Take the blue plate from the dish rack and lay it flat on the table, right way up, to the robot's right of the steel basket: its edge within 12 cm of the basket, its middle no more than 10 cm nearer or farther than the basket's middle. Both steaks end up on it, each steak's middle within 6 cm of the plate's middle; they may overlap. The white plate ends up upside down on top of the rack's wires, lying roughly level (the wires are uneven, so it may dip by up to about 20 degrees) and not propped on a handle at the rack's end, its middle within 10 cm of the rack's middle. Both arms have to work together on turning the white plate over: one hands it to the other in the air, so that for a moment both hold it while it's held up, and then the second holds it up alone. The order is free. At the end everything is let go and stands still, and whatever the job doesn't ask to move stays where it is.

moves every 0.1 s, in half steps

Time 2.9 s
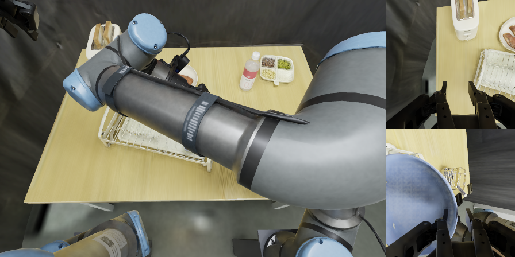C561 R516632339579558479556418485031 L399578359483595527598518500038

R522516494
R509506498500500500469
R504502499500500500469
R499500502500500500470
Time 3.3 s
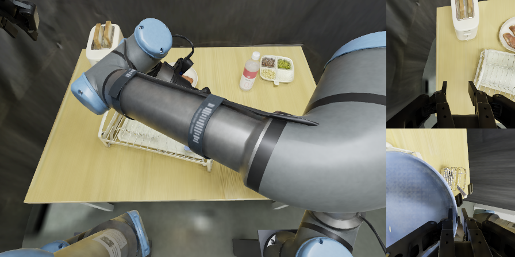C561 R518633338579558479556419485011 L399578359483595527598518500038

R500500500500500500483
hold
hold
R496496501499500496500
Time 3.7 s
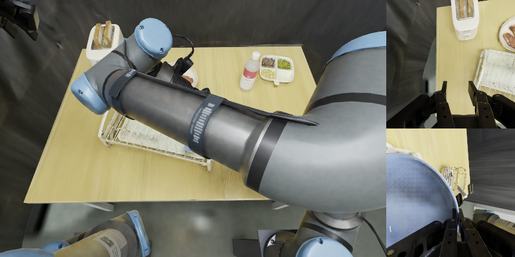C561 R518633338579558479556418485004 L399578359483595527598518500038

R491492502498500493496
R478484506494500484496
R469478508494500478496
R459472512492500469496
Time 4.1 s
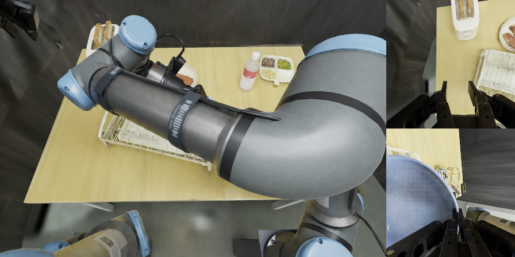C561 R514630339585548477547412488004 L399578359483595527598518500038

R459470512492500469497
R466466509492500469497
R476462506494498469497
R498458501495498480497
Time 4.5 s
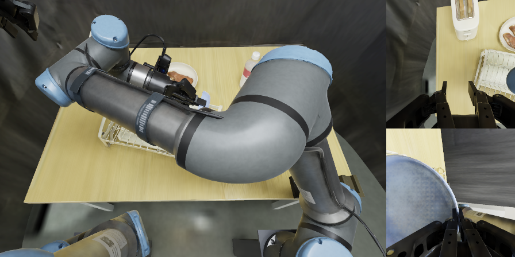C561 R509623341592529476529404493004 L399578359483595527598518500038

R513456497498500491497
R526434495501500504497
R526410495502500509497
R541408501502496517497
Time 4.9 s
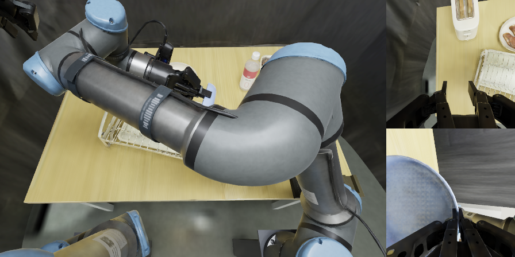C561 R513610340592531476530405493002 L399578359483595527598518500038

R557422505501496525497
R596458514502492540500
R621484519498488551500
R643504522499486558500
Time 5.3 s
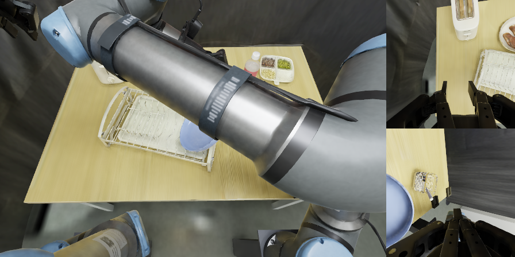C561 R531603342582554481554416495000 L399578359483595527598518500038

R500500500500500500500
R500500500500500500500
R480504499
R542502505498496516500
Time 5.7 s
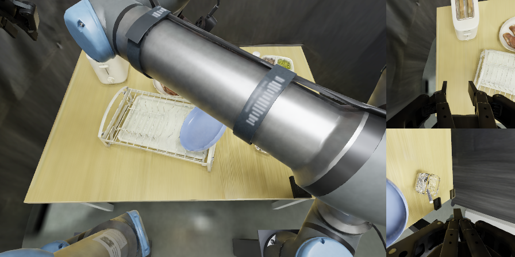C561 R534603343580558481558419497000 L399578359483595527598518500038

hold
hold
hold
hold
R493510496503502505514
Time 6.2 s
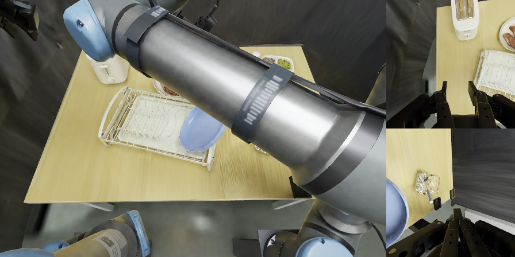C561 R534604343580558481558419497000 L399578359483595527598518500038

R488520492506504510500
R471546484510508524518
R459566476514510533507
R448584469518514540519
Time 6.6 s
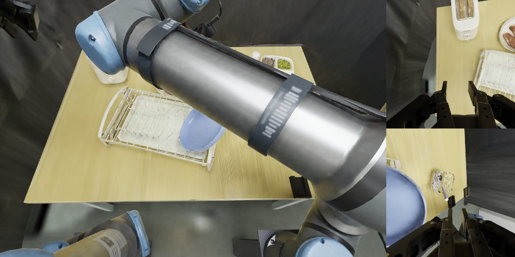C561 R528613340569570482570429488018 L399578359483595527598518500038

R444588468519516543516
R455570473515512535522
R466552480512508526511
R486524490507504512507
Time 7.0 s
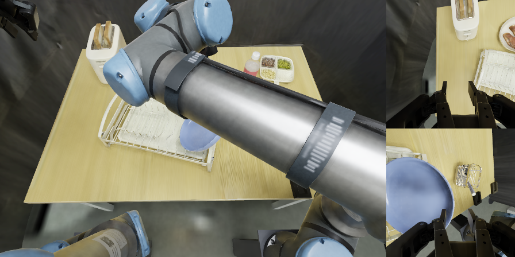C561 R520625336551584485581446477040 L399578359483595527598518500038

R495510496503502505500
hold
hold
hold
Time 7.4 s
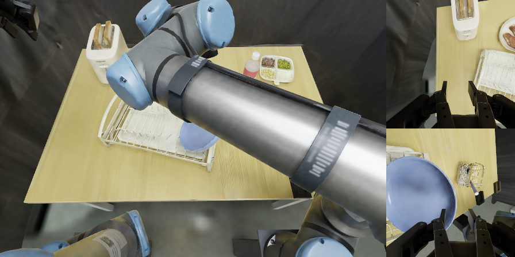C561 R520626335550585485582447476040 L399578359483595527598518500038

hold
R504506501
R510514501500498500500
R520534503499494498493
R528546504499490496493
R531548502499492496491
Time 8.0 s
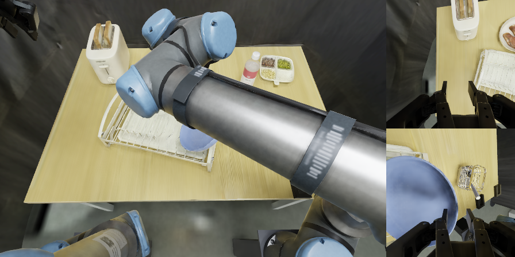C561 R524632336552584486582446480034 L399578359483595527598518500038

R528542497
R520528495
R514520495
R507508498502500501469
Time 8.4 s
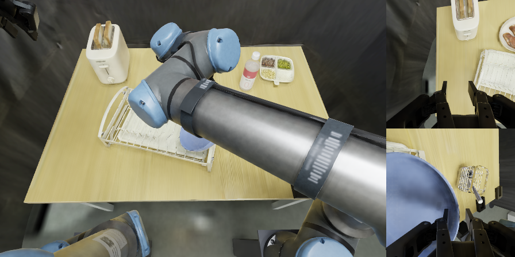C561 R527637335553584487581445480031 L399578359483595527598518500038

R502502501500500500469
R500498500500500500469
R500498500500500500483
hold
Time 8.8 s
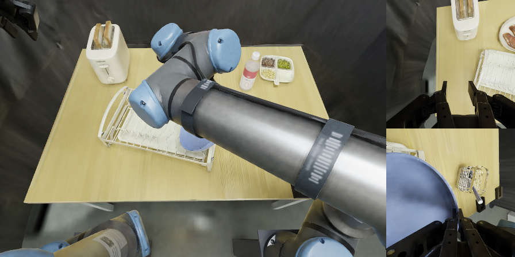C561 R527637335553584487581446480004 L399578359483595527598518500038

hold
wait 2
R500492500
R502486501
R504468501
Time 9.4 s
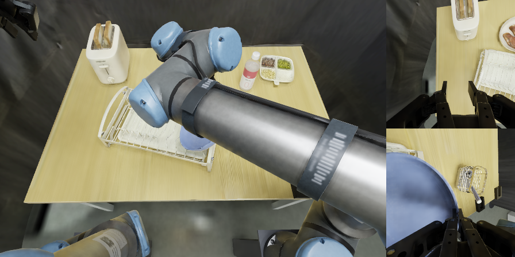C561 R527636335553584487581445480004 L399578359483595527598518500038

R506454500
R515430514490486506497
R523416529478474511497
R545416541475466516497
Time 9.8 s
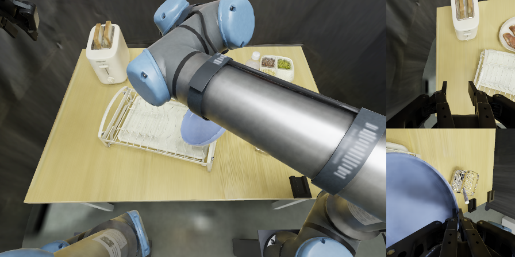C561 R531623338551585486585448493004 L399578359483595527598518500038

R560424539479470517497
R595452532492480521497
R619470528502492523497
R644492521510500525497
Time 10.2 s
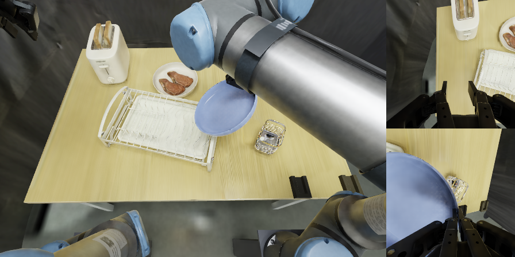C561 R549615344541590487591460505004 L399578359483595527598518500038

R646496519510502525497
R650506512510502525497
R649514509510504525497
R647526501508502523497
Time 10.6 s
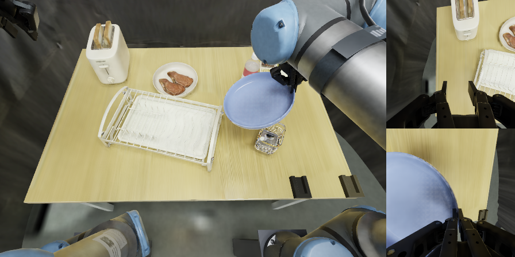C561 R576616347525596492597475502004 L399578359483595527598518500038

R646532498508502523497
R645538492506500522497
R646542490504502524497
R644544489504502524497
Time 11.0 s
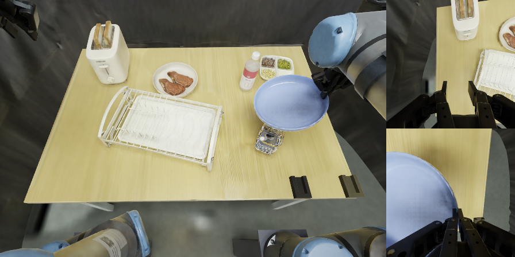C561 R603623345511599496599489500004 L399578359483595527598518500038

R646546490504502524497
R646546490504500524497
R644546489502500523497
R631552492502500521497
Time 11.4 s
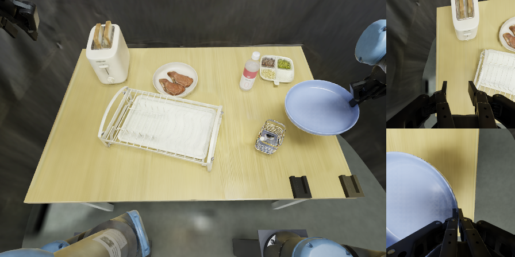C561 R629632343496600498600504500004 L399578359483595527598518500038

R618560493503502519497
R589576491504500516497
R571586492503500513497
R539606492502500509497
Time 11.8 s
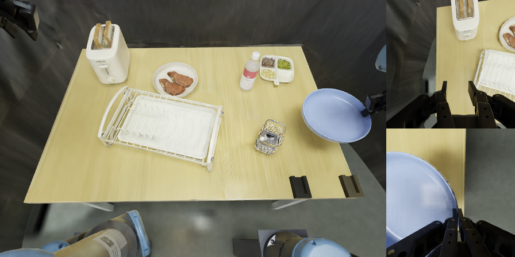C561 R645646342486599500599514500003 L399578359483595527598518500038

R523618492500500506497
R505626491
R501628490499500504497
R498604493
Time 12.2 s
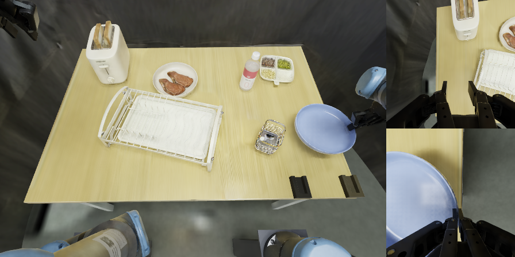C561 R647668340484599500599516499003 L399578359483595527598518500038

R500580494
R501540498
R501518498
hold
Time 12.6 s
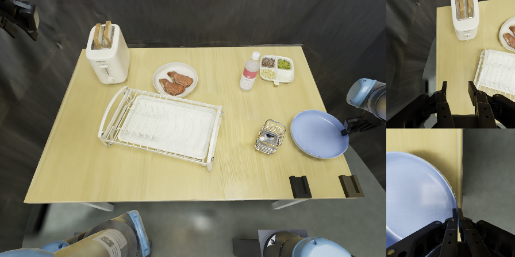C561 R647675340484599500599516499003 L399578359483595527598518500038

hold
R500506500
R502510501501500502497
R503520503501498504497
R503526503
R503526505
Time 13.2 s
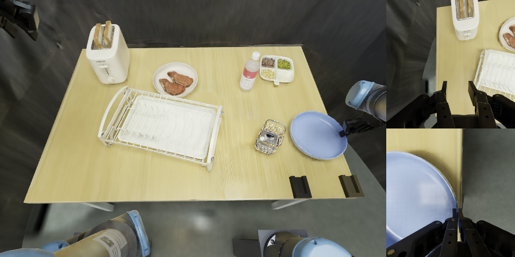C561 R648679340482598500598518500004 L399578359483595527598518500038

R503520505501498502497
R502514501
R500510500
R499506502
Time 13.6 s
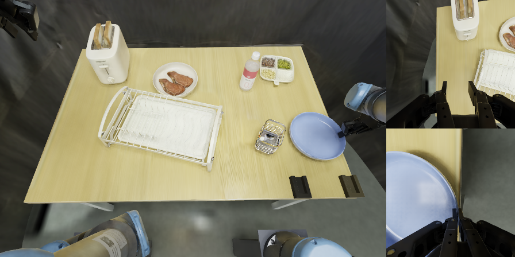C561 R648681341481598500598519501004 L399578359483595527598518500038

R500508500
R500506500
R500506500
R500504500500500500524
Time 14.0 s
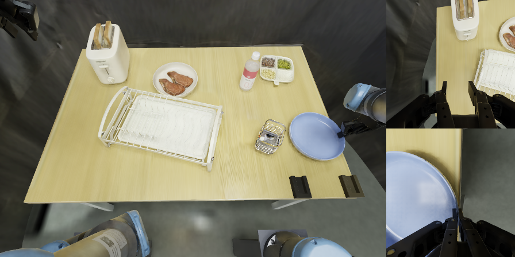C561 R648682341481598500598519501004 L399578359483595527598518500038

R500502500500500500524
R498500499500500500524
R500500500500500500513
hold
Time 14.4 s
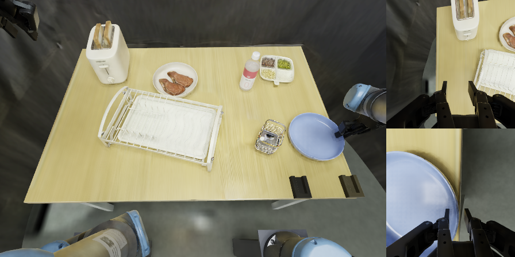C561 R648682341481598500598519501027 L399578359483595527598518500038

hold
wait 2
R502486501
R504474499
R508440500
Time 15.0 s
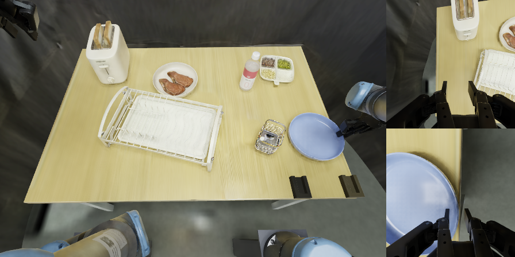C561 R648679341481598500598519501027 L399578359483595527598518500038

R512416501
R498386506
R481378507
R454382516
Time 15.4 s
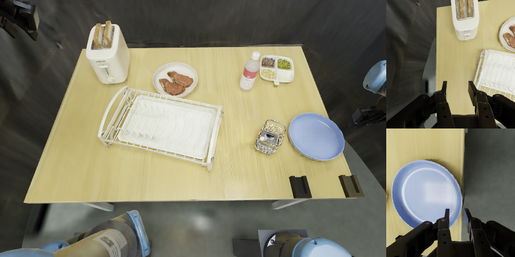C561 R647659342481598500598519501027 L399578359483595527598518500038

R438396522501496498500
R404430532501492498500
R384456537501488496500
R362482543501486496504
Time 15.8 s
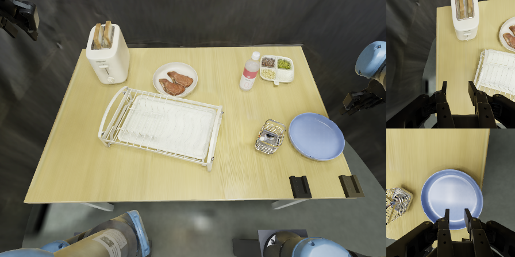C561 R629647348482598500598518506027 L399578359483595527598518500038

R357490544502486494500
R352494547502486494507
R353494545502486494500
R352496547502484494505
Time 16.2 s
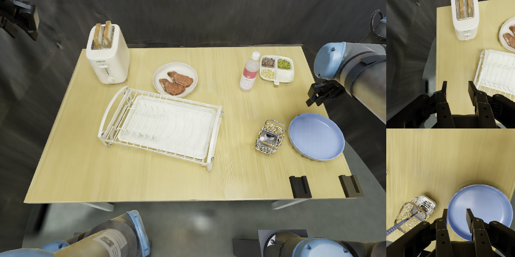C561 R602646356486599499598514516034 L399578359483595527598518500038

R351496544502484494500
R352496547502484494500
R352494547504486495500
R354496549504484495500
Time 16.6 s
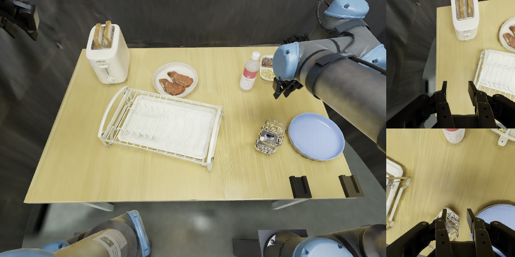C561 R575645365489599499596510526036 L399578359483595527598518500038

R353496551502484494500
R358498559502484494506
R361500562502486494506
R366502567501486496508
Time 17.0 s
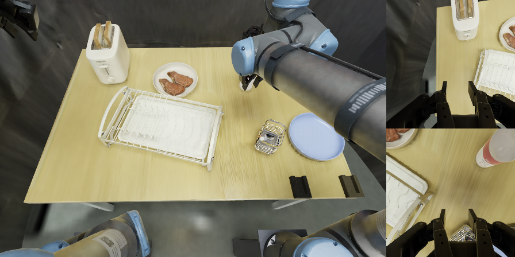C561 R549644376493600500593507535042 L399578359483595527598518500038

R366502573501486496500
R372502581502484494500
R375504586502484494500
R377506593500484494500
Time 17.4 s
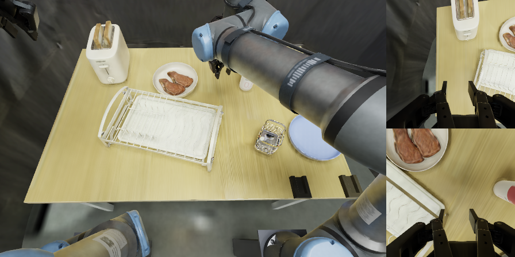C561 R525644391496600500590503544044 L399578359483595527598518500038

R379506595500486494500
R380506598502484494507
R382508598502484494507
R382510596502484494508
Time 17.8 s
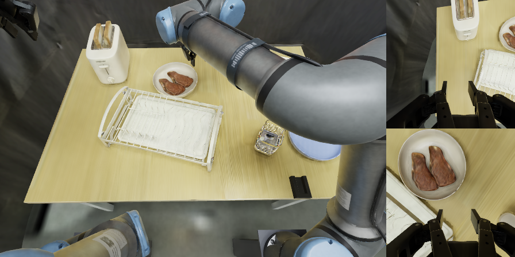C561 R503645409499600501585500553050 L399578359483595527598518500038

R382512596502486494500
R396528584501488496500
R407546574501490496500
R428578551499494496500
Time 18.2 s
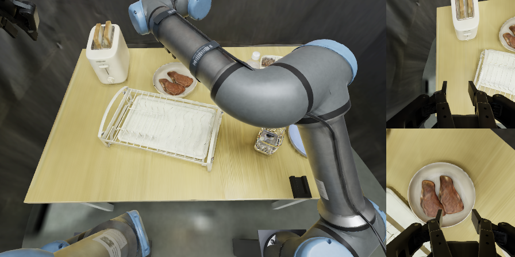C561 R484650424502600502581497559052 L399578359483595527598518500038

R439596539501496498500
R461594521
R471574515
R486540505
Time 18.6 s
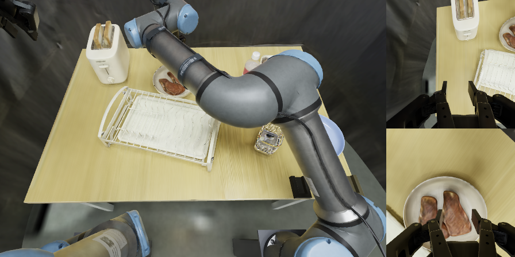C561 R477665429502600502580497560052 L399578359483595527598518500038

R493520502
hold
hold
hold
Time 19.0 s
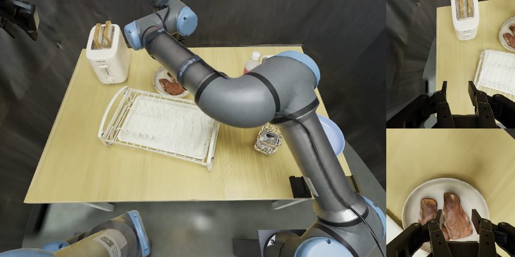C561 R476666429502600502580497560052 L399578359483595527598518500038

hold
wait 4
R500508500
R498516499501500498500
R496536501501500496500
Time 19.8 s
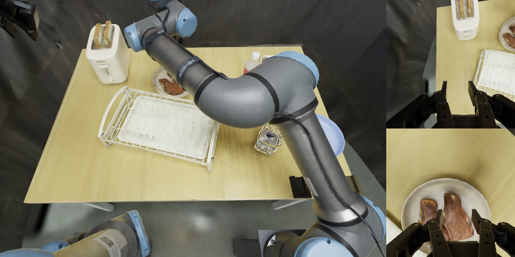C561 R476668429503600502580496560052 L399578359483595527598518500038

R494554500502498494500
R496566501502498494500
R496566501
R499556502
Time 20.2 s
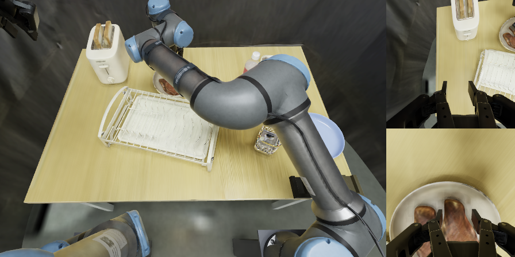C561 R475679429505600503579494560052 L399578359483595527598518500038

R500546500
R502528499
R502518499
R500512500
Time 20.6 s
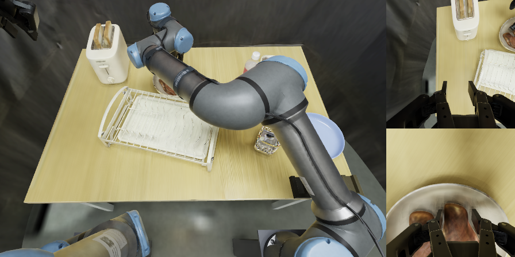C561 R475684429505600503579494560052 L399578359483595527598518500038

R500510500
R500510500
R502506501
R502506501
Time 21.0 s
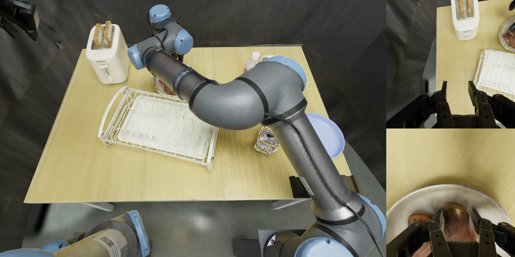C561 R475685429505600503579494560052 L399578359483595527598518500038

R502504501
R502502501501500498460
R502500501501500498460
R502500501501500498460
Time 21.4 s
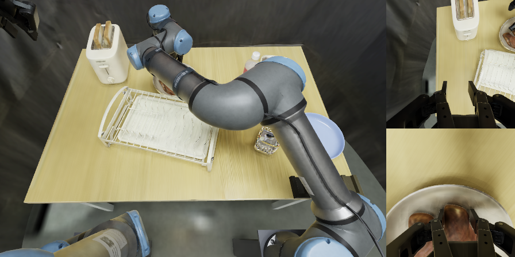C561 R475685429506600504579493561046 L399578359483595527598518500038

R504502499501500498460
R504504499500500500460
R502504499500500500460
R502504499498500499460
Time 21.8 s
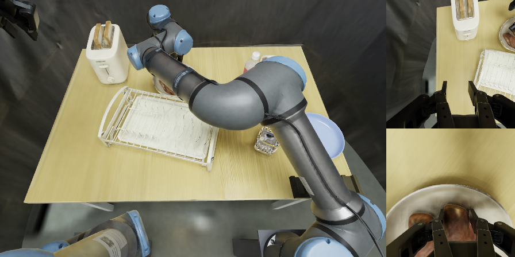C561 R475685429506600504579493561044 L399578359483595527598518500038

R502502499
R502504499
R502504501
R502504501
R502486501
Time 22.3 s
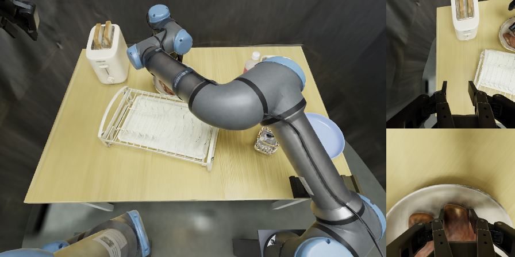C561 R475685429506600503579493561044 L399578359483595527598518500038

R504468499
R504422499
R501384502
R504360501
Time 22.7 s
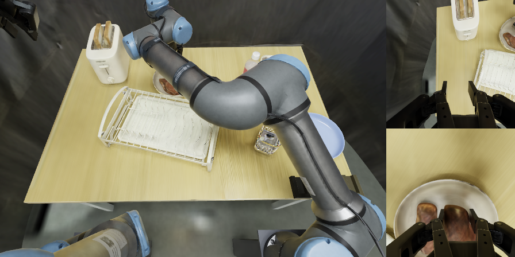C561 R475672428507600503579493561044 L399578359483595527598518500038

R507360498
R528378483502504501490
R544398468502508501490
R578432442502512501490
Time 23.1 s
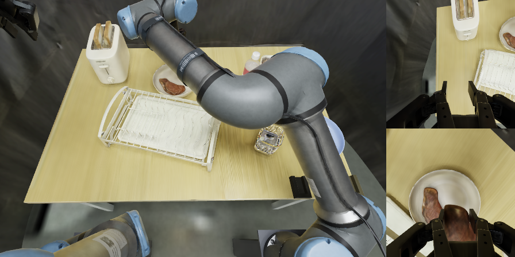C561 R481652424507600503581493558044 L399578359483595527598518500038

R594454428502514501490
R615474411502516501490
R618480408502518501490
R623486405500518500490
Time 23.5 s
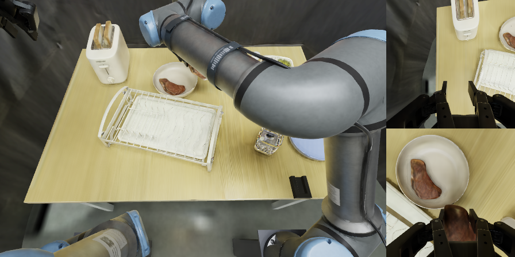C561 R501648408507600502587493550044 L399578359483595527598518500038

R623486407500520500490
R625488406502518501490
R623488405502518501490
R626488410502518501490
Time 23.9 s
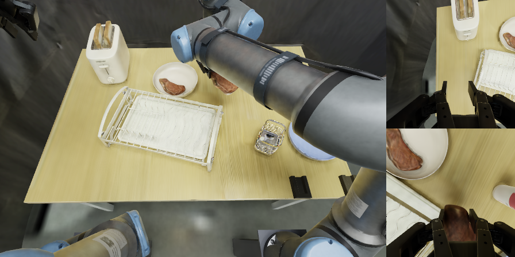C561 R524647391507600502592493539044 L399578359483595527598518500038

R627490414500520500490
R633492422502520501490
R633492429502518501490
R639494438502518501490
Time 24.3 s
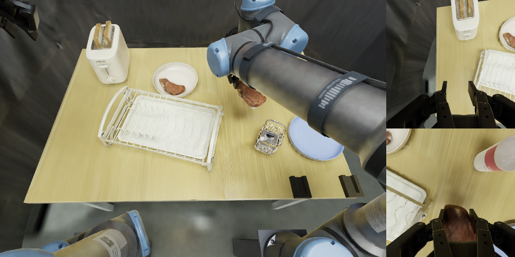C561 R548646376507600501596493528044 L399578359483595527598518500038

R642496443500518500490
R648498453500518500490
R650498460500518500490
R651500464502518501490
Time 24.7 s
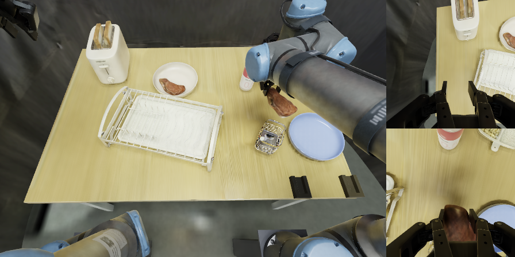C561 R575646368508600500598493516044 L399578359483595527598518500038

R653500465502518501490
R653500465502518501490
R654500467500518500490
R648504466500518500490
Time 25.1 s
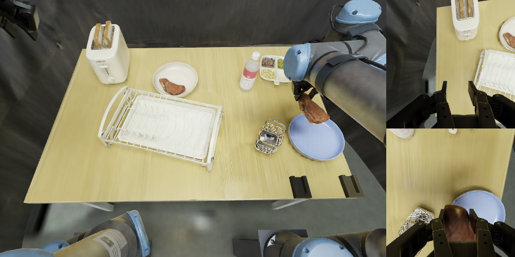C561 R603647361507600499600493505044 L399578359483595527598518500038

R648508468500518500490
R624530472500514500490
R602550476500510500490
R565582482
